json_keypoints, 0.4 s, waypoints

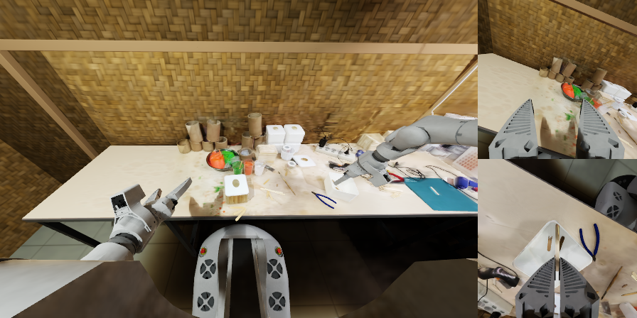R 357 -522 60, 23 11 -97, -43 90 0, 9. L 211 265 221, 92 1 -39, 15 -94 32, 119. Base. Camera -107 22 637, 75 -1 -66, 0 -100 1
{"right": {"points": [329.2, -535.5, 176.4, 363.3, -535.3, 60.5, 350.9, -509.4, 60.5]}, "left": {"points": [100.4, 262.8, 268.3, 221.2, 199.5, 243.3, 200.4, 329.6, 199.3]}, "base": [0.0, 0.0, 0.000]}

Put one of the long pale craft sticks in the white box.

{"right": {"points": [328.7, -536.7, 167.4, 363.9, -540.2, 51.3, 347.9, -506.8, 51.3]}, "left": {"points": [100.4, 262.8, 268.5, 221.2, 199.5, 243.3, 200.3, 329.6, 199.3]}}
